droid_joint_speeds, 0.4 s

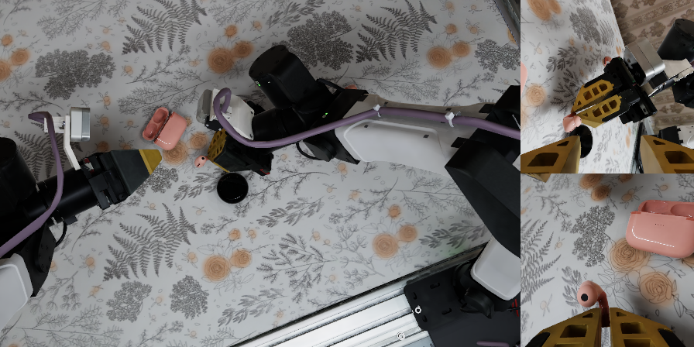R joints 26 109 53 6 -41 -15, 320 -12 39, 12 80 -59, 87 -37 -32, 5. L joints -16 101 43 23 63 -36, 328 74 114, 16 -95 -26, -32 -30 90, 38. Camera 133 -6 762, 18 -8 -98, -36 -93 1

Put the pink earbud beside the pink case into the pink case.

[0.13, -0.04, -0.19, 0.35, 0.25, 0.39, 1.00, -0.02, 0.02, 0.00, 0.04, -0.02, -0.03, 0.60]
